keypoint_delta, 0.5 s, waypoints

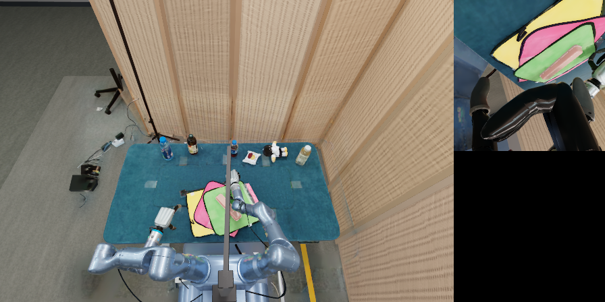R 74 1404 676, 0 100 1, -42 -1 91, 0, tips -23 101 98, -44 111 128, -48 85 91, -60 85 75, -70 83 58. L -258 1273 396, 68 72 12, 21 -35 91, 98, tips 37 67 134, 49 159 133, 49 82 88, 57 80 67, 73 82 57. Camera 1418, 1 83 55, 100 -1 0

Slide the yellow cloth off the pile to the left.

R560499500500500497501500498t500500500i500500500
